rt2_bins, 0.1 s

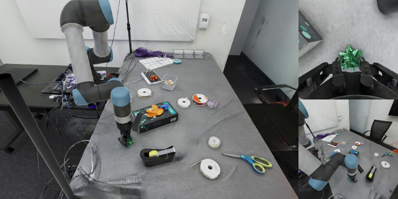R 407 -532 22, 0 0 -100, -13 -99 0, 38. Camera 566 -1029 683, -7 78 -62, 100 8 0

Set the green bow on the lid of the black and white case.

0 128 129 134 128 128 128 255
